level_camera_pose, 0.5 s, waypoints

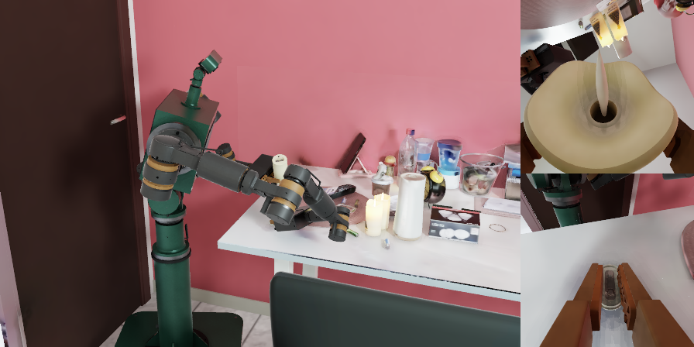R 50 789 1699, -70 38 60, 65 1 76, 10. L 80 703 1907, 70 -9 -70, 61 -44 66, 52. Base. Camera 812, 0 34 94, 100 0 0
R512697675430538560565501576010 L520676727570491430561456566052 B500500500

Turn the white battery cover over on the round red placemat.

R512688675430538560571546553005 L520676726570491429561456566011
